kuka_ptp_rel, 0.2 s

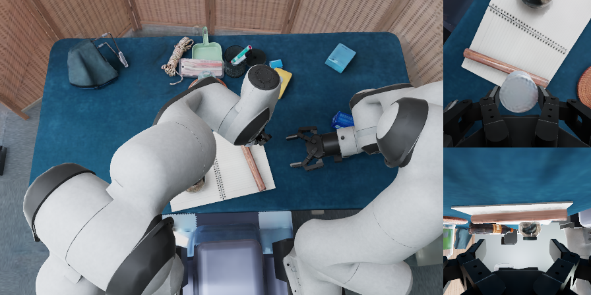R joints -30 24 3 -143 58 106 -33, 343 -212 80, -2 93 -36, -100 -2 0, 85. L joints -4 0 -37 -136 1 136 144, 373 -68 189, -1 2 -100, 78 63 1, 50. Camera 19 35 1126, 32 -2 -95, -6 -100 0

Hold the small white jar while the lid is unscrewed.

R: PTP_REL {A1 -0.06, A2 0.39, A3 -0.03, A4 0.20, A5 -0.15, A6 0.07, A7 -0.18}
R: GRIP(84.7)
L: PTP_REL {A1 -1.24, A2 2.44, A3 -0.42, A4 0.19, A5 2.29, A6 1.57, A7 -1.34}
L: GRIP(10.2)
